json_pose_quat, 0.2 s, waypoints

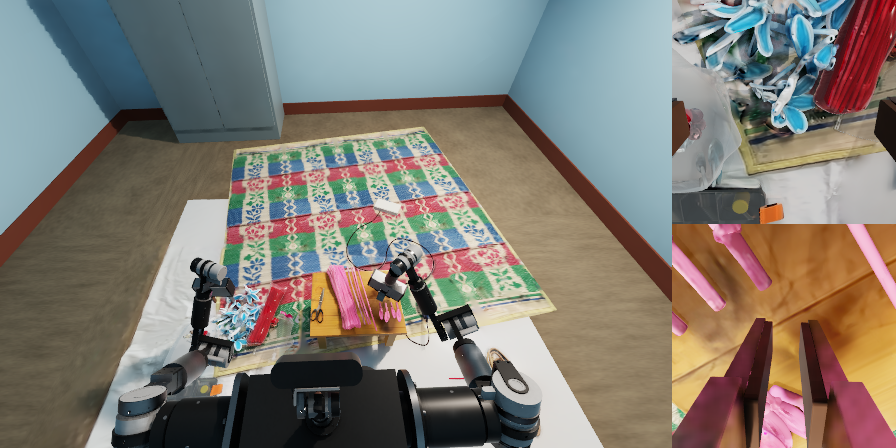R 471 -224 302, 13 9 -99, 51 85 15, 11. L 489 468 281, 1 0 -100, -4 -100 0, 74. Camera -81 -42 1432, 65 0 -76, -3 -100 -3
{"right": {"position": [0.471, -0.224, 0.302], "rotation": [0.053, 0.267, 0.960, 0.061], "gripper": 0.011}, "left": {"position": [0.489, 0.468, 0.281], "rotation": [0.002, -1.000, 0.020, -0.004], "gripper": 0.074}}

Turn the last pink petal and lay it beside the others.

{"right": {"position": [0.480, -0.224, 0.303], "rotation": [0.043, 0.448, 0.890, 0.076]}}
